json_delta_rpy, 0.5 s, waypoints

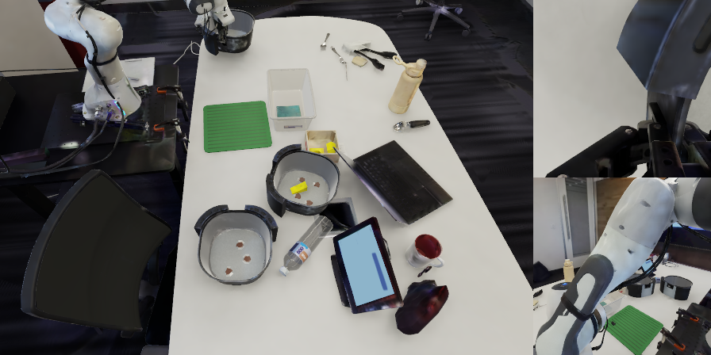R 427 469 118, 3 17 -99, 31 94 17, 6. Camera 443 -1034 1120, 7 55 -83, 99 -13 0

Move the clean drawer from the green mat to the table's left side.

{"arm": {"position": {"x": 28.4, "y": 71.9, "z": -3.0}, "rotation": {"roll": -0.9, "pitch": -1.0, "yaw": 0.2}, "grip": 0.00}}
